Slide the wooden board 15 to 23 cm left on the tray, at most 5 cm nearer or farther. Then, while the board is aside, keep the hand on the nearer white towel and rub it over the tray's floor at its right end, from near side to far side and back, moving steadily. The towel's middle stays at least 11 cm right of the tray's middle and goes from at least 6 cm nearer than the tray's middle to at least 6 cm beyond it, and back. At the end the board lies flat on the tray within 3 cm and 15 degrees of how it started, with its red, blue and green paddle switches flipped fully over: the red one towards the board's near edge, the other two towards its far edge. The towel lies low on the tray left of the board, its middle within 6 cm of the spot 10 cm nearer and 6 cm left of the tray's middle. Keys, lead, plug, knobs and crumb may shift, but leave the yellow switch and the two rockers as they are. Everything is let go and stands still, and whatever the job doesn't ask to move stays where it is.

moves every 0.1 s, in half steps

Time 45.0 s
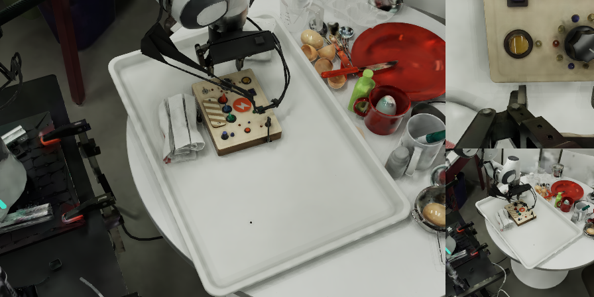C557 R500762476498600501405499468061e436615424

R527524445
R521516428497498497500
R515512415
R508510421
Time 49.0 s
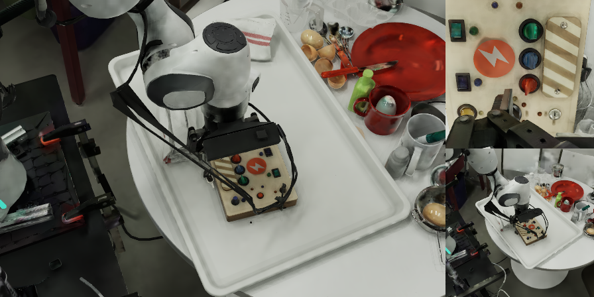C557 R499754411500600500404500473084e426601397

R524518497
R524514497
R522514495
R522514495
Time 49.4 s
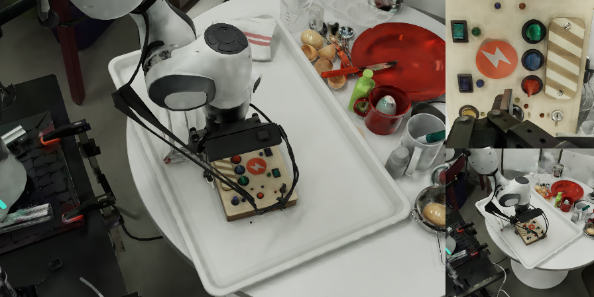C557 R500754411500600500404500472084e427601397

R518514496
R512512499
R506506501
hold
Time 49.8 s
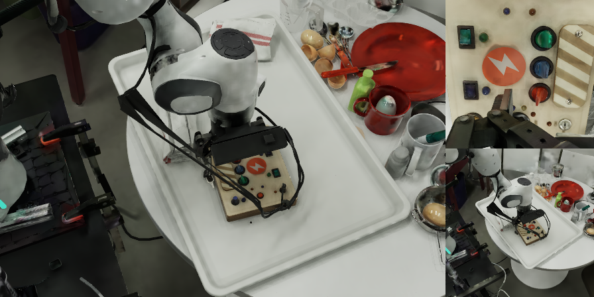C557 R502756410500600500404500471084e430603397

hold
R498496500
R498496498
R498496498
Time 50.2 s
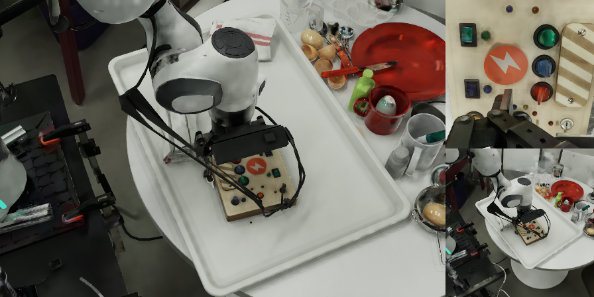C557 R503756411500600500404500470084e430603398

R498496498
R498496498
R496496499
R496496501
R496496501
R495496507500504500460
R493496514500510500460
R493496514500510500460
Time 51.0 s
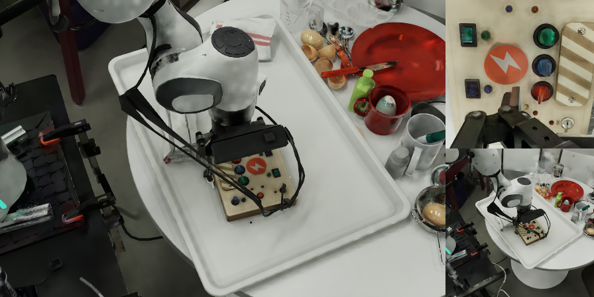C557 R502756411500600500404500472067e430603398

R492498510500506500460
R493498506500504500460
R494498501500504500460
R494498499500504500469
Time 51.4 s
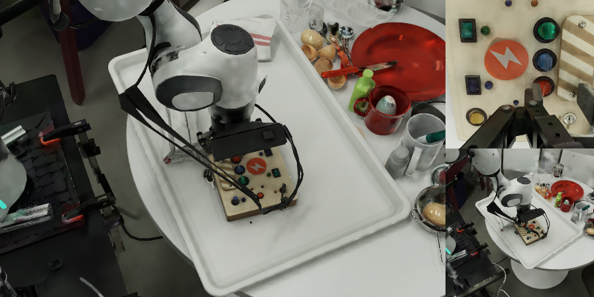C557 R503756412500600500404500473032e430603398

R494498499500502500477
R492500500500502500486
R492500500500502502495
R501502496500500502533
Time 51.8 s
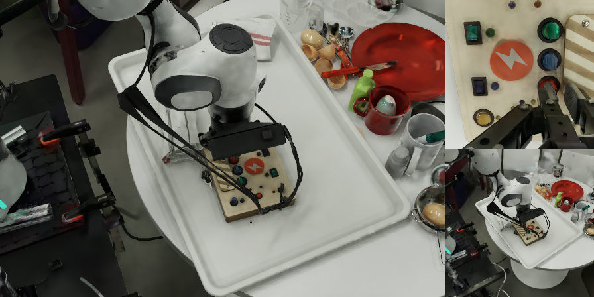C557 R502756412501600500403501474015e429603398

R513502493500500502533
R524500477500500502530
R529498465500500502522
R534498460500498502513
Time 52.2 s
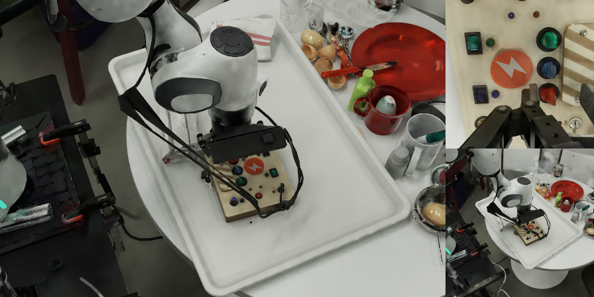C557 R503756410501600500403501476044e429603398

R533500462500498502505
R535502474501496504515
R534504487501496504516
R536506496501496504513
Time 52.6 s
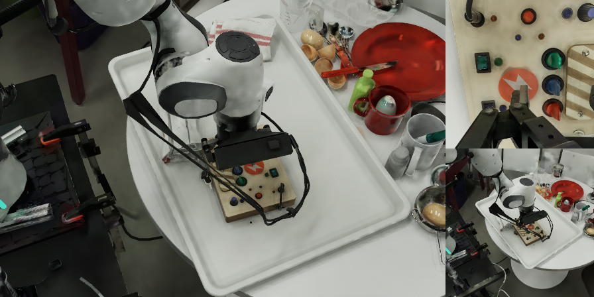C557 R506754406501600499403501476058e430603397

R537510500503496503500
R537512500503496503500
R537514500503496503500
R533514499501496504500
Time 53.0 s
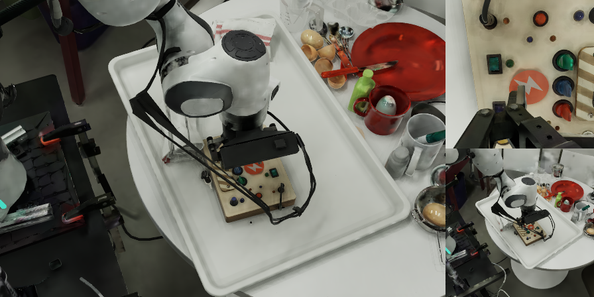C557 R509754406502600499403502476063e431604397

R527514500501494506500
R520514500501494506500
R518512498501494504500
R516512499503496503500
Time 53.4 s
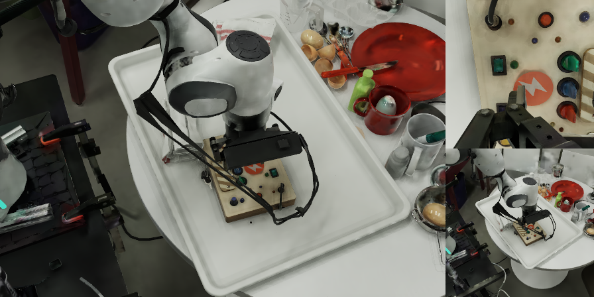C557 R510754406501600499403501476063e432604397

R516512499503496503500
R514510499
R513508501
R507506505
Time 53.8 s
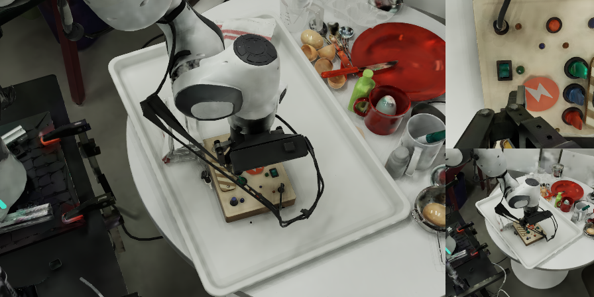C557 R512756405500600499403500474063e433606396

R503502505
R499498504
R497496503
R496496501
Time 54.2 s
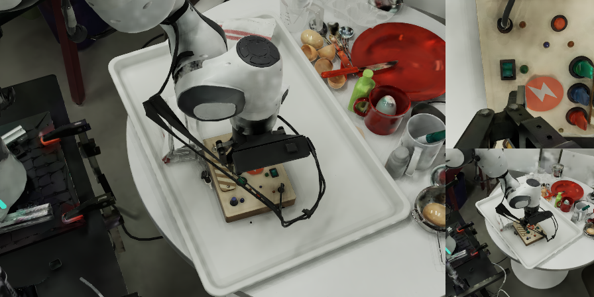C557 R512756406500600500403500474063e434606396

R496496501
R496496499
R496496499
R496496499
R496496499
R496496499
R496496501500496500476
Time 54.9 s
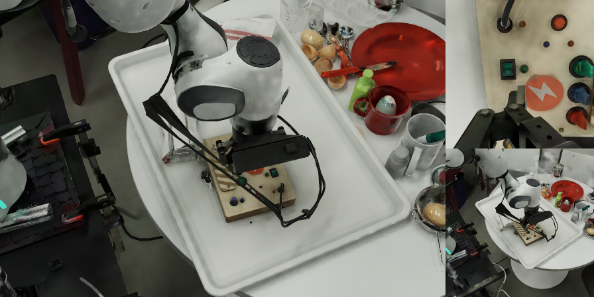C557 R512756406500600500403500474061e434606396

R496496501500494500476
R496496501500494500480
R496496501500496500489
hold
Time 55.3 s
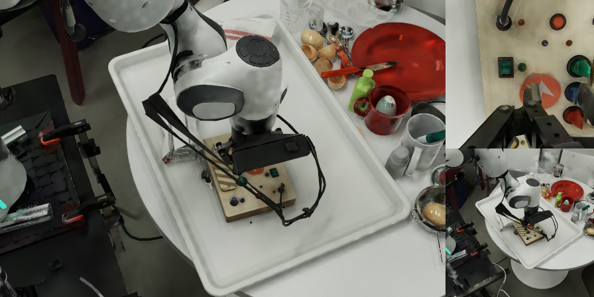C557 R512756406500600500404500472039e434606396

hold
hold
hold
R500498498500500500536
R500500498498500500536
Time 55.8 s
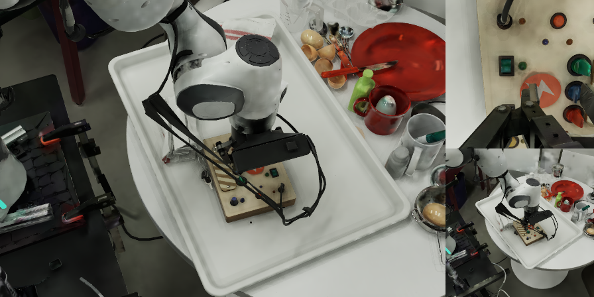C557 R512756406500600501404500472046e434606396

R499500496498500500533
R501500496498500500524
R501500475498500500516
R503500454498500500508
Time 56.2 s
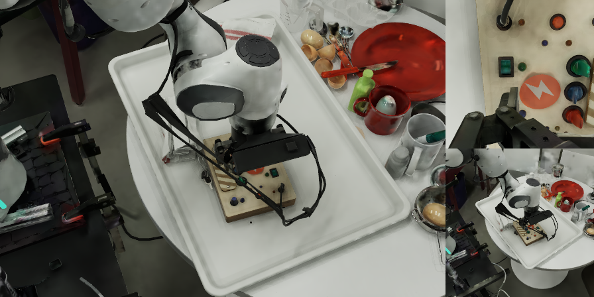C557 R512756405500600501404500472075e434606395

R504500450
R503500454
R502500471498500500460
R501500485498498500460
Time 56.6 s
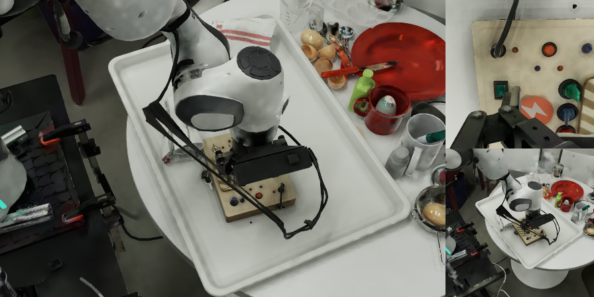C557 R512756400500600501404500472067e434606393

R501500494498498500460
R501500496498498500460
R501500496498498500466
R501500496498500500475
